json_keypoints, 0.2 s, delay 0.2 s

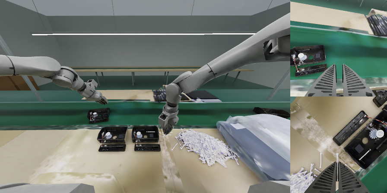R 280 -121 102, 4 2 -100, 69 72 4, 3. L 477 355 227, 57 -16 -81, -3 -98 17, 19. Base. Camera -121 25 595, 89 0 -46, -1 -100 0
{"right": {"points": [275.0, -122.8, 222.1, 271.5, -128.9, 101.8, 287.6, -112.2, 102.7]}, "left": {"points": [408.1, 373.9, 323.2, 476.1, 335.8, 229.9, 477.3, 374.2, 223.2]}, "base": [0.0, 0.0, 0.000]}

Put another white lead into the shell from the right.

{"right": {"points": [275.1, -119.4, 223.1, 272.2, -123.8, 102.8, 286.4, -109.7, 103.6]}, "left": {"points": [408.1, 373.7, 323.2, 476.0, 334.8, 230.0, 477.2, 374.6, 223.1]}}
